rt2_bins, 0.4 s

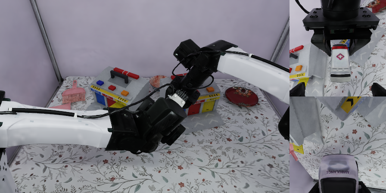R 347 -42 189, 10 45 -89, -47 -77 -44, 44. L 260 -6 225, 86 -27 -43, -47 -75 -46, 91. Camera -173 39 657, 77 2 -64, 2 -100 -1

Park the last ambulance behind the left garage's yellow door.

0 128 128 128 128 128 128 255 134 126 124 128 129 126 11
